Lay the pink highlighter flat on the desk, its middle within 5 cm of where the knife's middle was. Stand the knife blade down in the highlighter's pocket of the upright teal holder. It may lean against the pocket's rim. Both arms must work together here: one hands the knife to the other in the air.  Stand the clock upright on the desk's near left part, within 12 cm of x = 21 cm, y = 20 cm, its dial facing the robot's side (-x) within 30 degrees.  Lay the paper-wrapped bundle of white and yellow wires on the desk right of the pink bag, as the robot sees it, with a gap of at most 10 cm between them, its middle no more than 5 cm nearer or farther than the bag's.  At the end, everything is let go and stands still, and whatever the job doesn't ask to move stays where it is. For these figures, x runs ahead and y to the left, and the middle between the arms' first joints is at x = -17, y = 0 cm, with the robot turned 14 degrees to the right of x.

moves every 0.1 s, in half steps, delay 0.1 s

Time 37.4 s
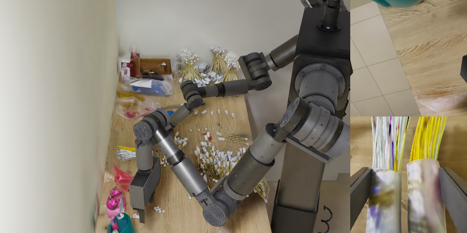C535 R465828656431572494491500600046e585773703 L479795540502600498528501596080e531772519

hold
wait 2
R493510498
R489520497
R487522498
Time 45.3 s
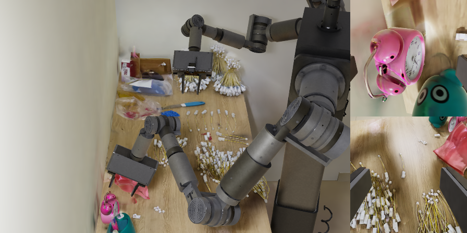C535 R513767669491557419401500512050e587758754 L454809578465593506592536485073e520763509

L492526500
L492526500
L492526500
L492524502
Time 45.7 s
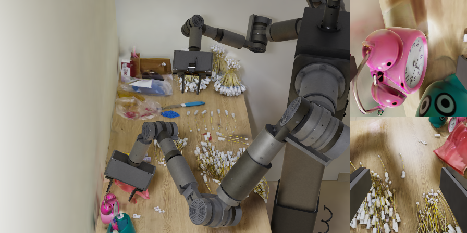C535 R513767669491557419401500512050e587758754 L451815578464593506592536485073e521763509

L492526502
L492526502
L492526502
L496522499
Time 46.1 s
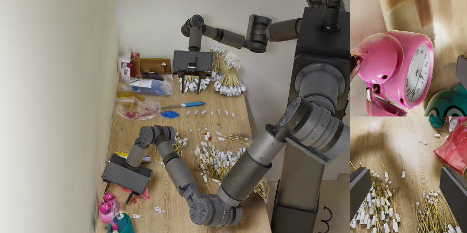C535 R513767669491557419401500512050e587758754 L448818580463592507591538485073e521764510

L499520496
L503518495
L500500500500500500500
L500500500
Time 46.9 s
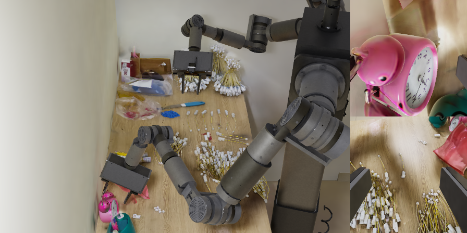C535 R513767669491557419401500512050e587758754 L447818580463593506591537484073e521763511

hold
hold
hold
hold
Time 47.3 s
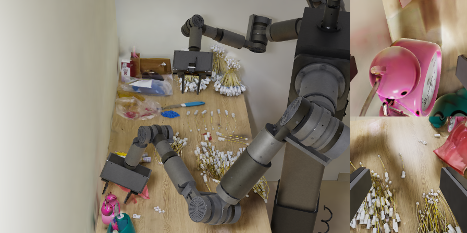C535 R513767669491557419401500512050e587758754 L447818580463593506592537484073e521763511

L497504488501500502500
L494510479501502504500
L496510478
L495510476499502502500
L493510475499502504500
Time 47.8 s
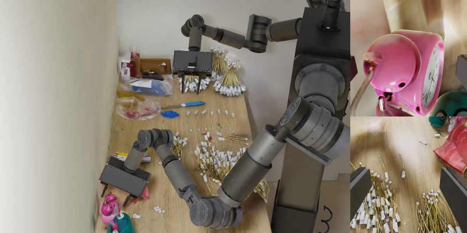C535 R513767669491557419401500512050e587758754 L446820577462592507591539484073e522764508

L496510478
L498508484
L497506488
L497506490
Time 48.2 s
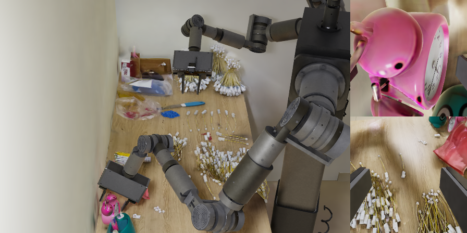C535 R513767669491557419401500512050e587758754 L445821573460591507590540483073e523764505

L498504492
L499502496501500502462
L499500498501500502462
L501502498500500500482
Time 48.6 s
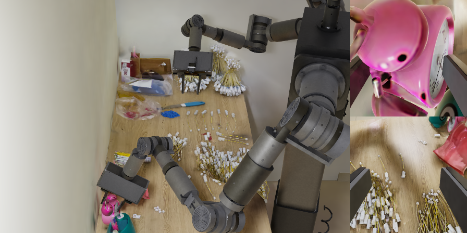C535 R513767669491557419401500512050e587758754 L444821572459591508589542483053e523764504

L502502499500500500482
L502502499500500500482
L504488501
L507476504
L521460509
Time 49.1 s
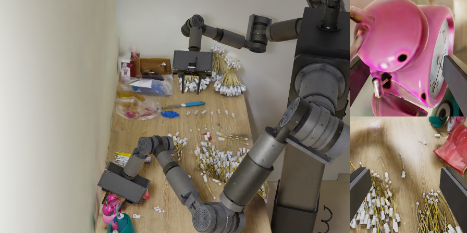C535 R513767669491557419401500512050e587758754 L446820572460591507590541483053e523764503

L534450511
L545454512
L552460508
L531480506
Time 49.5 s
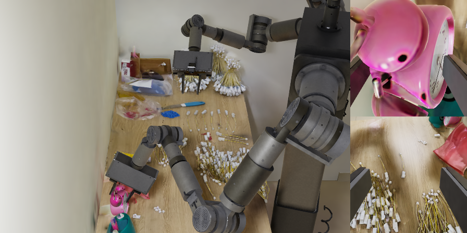C535 R513767669491557419401500512050e587758754 L454811574460591507590541483053e523764503

L507494504
hold
hold
L527510507499498498490e510510506
L598530524496496495490e535536521
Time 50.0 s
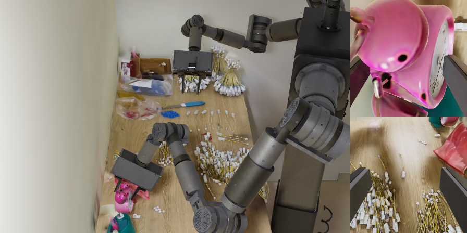C535 R513767669491557419401500512050e587758754 L457809574460591507590541483053e526766503

L674542540495492491490e566562535
L708534545499488490490e587572544
L691518537504488491490e589564541
L629508524506492492490e564542528
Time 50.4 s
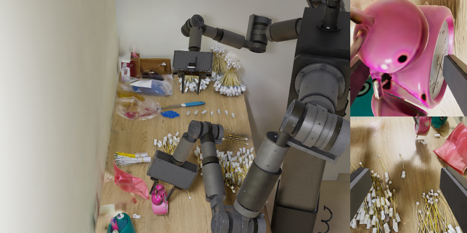C535 R513767669491557419401500512050e587758754 L491815580464593501593536491053e537776509

L553502512505498495490e528516511
L511500503
hold
hold
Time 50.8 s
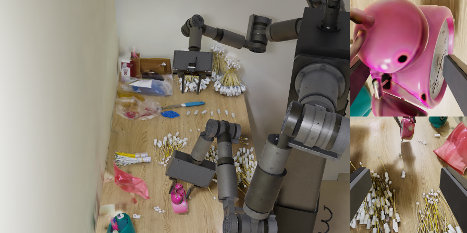C535 R513767669491557419401500512050e587758754 L503816582467594502594533494053e545781512

hold
L500512500
L500524500
L501518496e541520511
L501512496e547524520
L509516504
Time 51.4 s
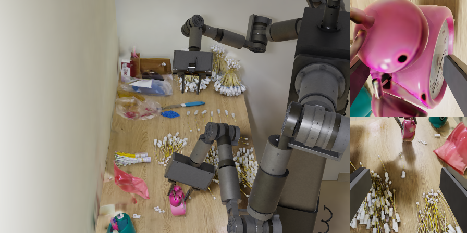C535 R513767669491557419401500512050e587758754 L502819581466594502594534494053e548783512

L505512503
L502508499e527512515
L500504500500500500527e527512515
L505504503499498498527
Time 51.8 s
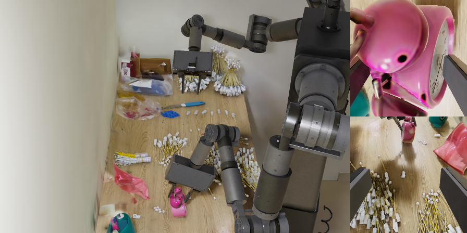C535 R513767669491557419401500512050e587758754 L502821581466594502594534494067e553785514

L502500499500500500513
hold
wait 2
L500484500498500494500
L501468502499498488500
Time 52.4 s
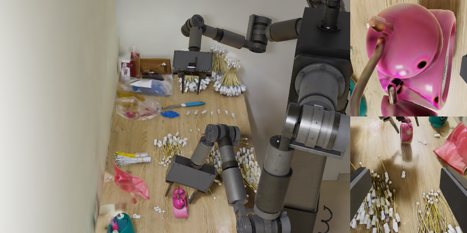C535 R513767669491557419401500512050e587758754 L503821581468595501594532494080e554785516

L495440505501498481500
L498422507501498473500e458476579
L486422508502496477464e455470575
L478430510504496478464
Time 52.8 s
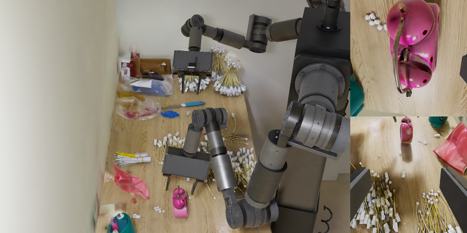C535 R513767669491557419401500512050e587758754 L504809580484599499599516495070e547782527

L463444500502496479484
L452450499501496481500
L469470501500498492500e454468507
L488490503e479488491
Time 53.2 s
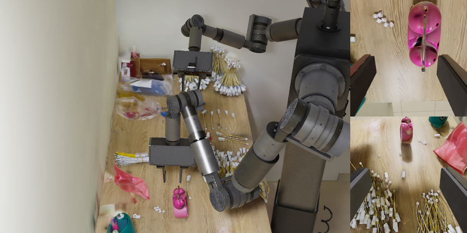C535 R513767669491557419401500512050e587758754 L497798582500600500600500497045e536774536

L496500495
hold
hold
hold
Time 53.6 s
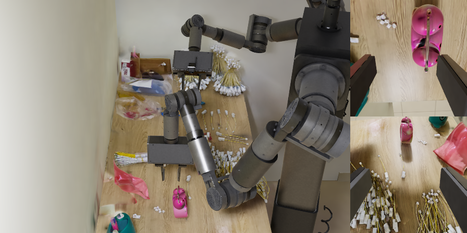C535 R513767669491557419401500512050e587758754 L497798581500600500600500497044e534773535

L498500499500496500500e499500498
L490500493500488500500e496498493
L479502483501478502500e494498485
L470504475501466504500e493498477
L462504467501458504500e492498471
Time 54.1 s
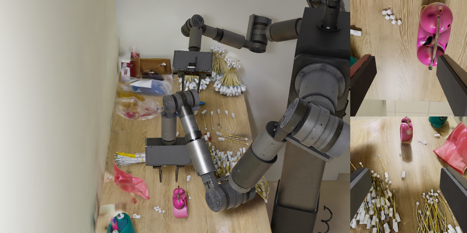C535 R513767669491557419401500512050e587758754 L494798579499600500600501510044e533773533

L455502459502452506500e488496466
L450502454504444507500e489496460
L445500447504440507500e488494458
L442498442504438507500e487492456
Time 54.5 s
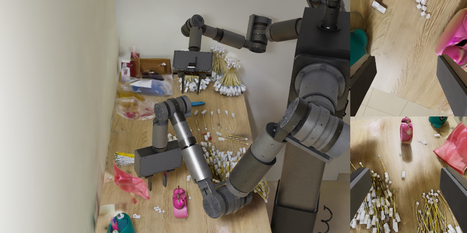C535 R513767669491557419401500512050e587758754 L484799570494600502588505548044e531772525

L439494440505436509500e487490456
L438492436505436511500e487490456
L440490436507438510500e489490455
L444488435509440508500e490488457
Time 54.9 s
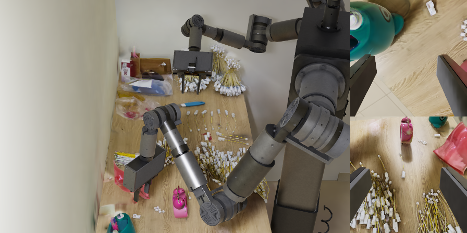C535 R513767669491557419401500512050e587758754 L470797557485599502549506587044e529770515

L449486438507444509500e491488461
L453484445507450510500e492488465
L459484451507458509500e493490469
L469486457506466507500e495490474
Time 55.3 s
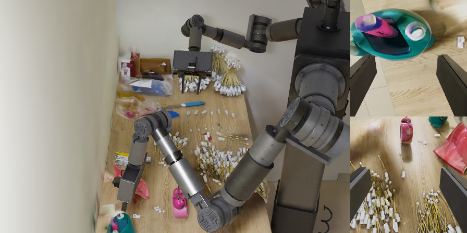C535 R513767669491557419401500512050e587758754 L460794545479598501512502599044e527768508

L477490469505474505500e496494480
L486494481503486503500e499496488
L493496491e499498496
hold
